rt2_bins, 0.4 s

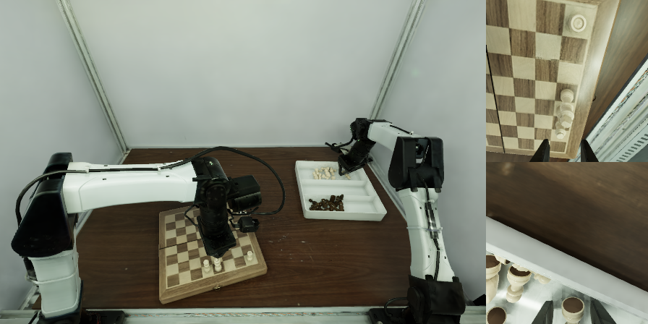R 535 -415 21, 20 9 -98, 40 -92 -1, 33. L 135 72 119, -1 3 -100, -92 -39 0, 26. Camera -177 6 656, 78 0 -63, -1 -100 -1

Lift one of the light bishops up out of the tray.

0 128 129 129 128 128 128 170 128 128 128 128 128 128 185
